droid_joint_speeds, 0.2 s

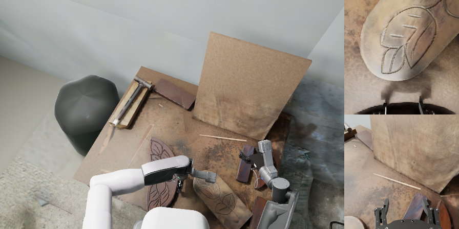R joints -7 15 25 -116 -12 52 50, 462 -328 193, 79 21 -58, 25 -97 0, 70. L joints -54 13 86 -84 13 65 -68, 347 -25 20, -1 -1 -100, -100 10 0, 70. Camera 27 33 1292, 48 0 -88, 5 -100 2

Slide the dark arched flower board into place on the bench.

[0.00, 0.00, 0.00, 0.00, 0.00, 0.00, 0.00, 0.00, -0.10, 0.02, 0.14, 0.02, -0.27, -0.01, 0.22, 0.00]
